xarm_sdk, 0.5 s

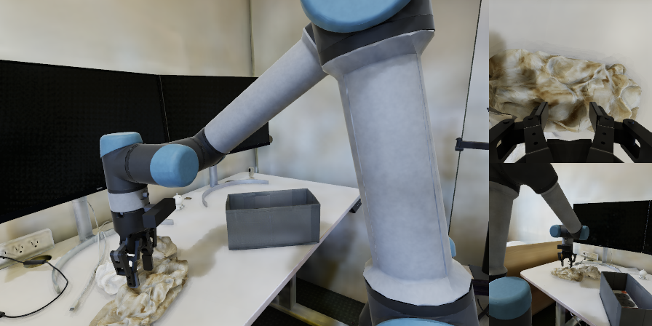R 508 154 87, 0 0 -100, -30 95 0, 50. Camera 54 494 441, 46 -86 -23, -89 -46 -5
arm.set_servo_cartesian([507.6, 153.7, 87.2, 179.9, 0.0, -162.3])
arm.set_gripper_position(501)

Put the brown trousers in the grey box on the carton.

arm.set_servo_cartesian([506.1, 151.3, 73.9, 179.8, -0.1, -162.7])
